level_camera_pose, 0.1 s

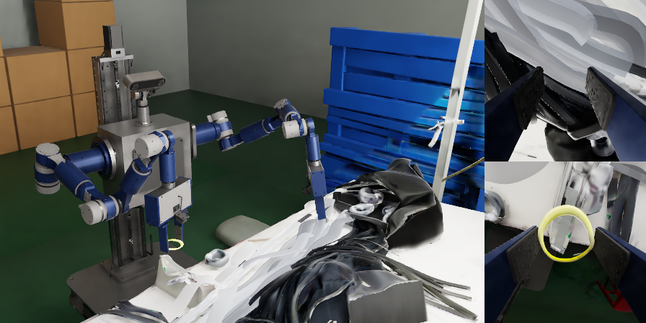R -200 704 1261, 0 100 0, -49 0 -87, 59. L 267 748 1546, 16 99 -7, 4 7 100, 44. Base. Camera 869, 0 34 94, 100 0 0
R450676565500600500451500413059 L567687637516599493504507600044 B500500500

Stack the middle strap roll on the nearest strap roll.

R450676565500600500451500413053 L585688653516599494490507599044
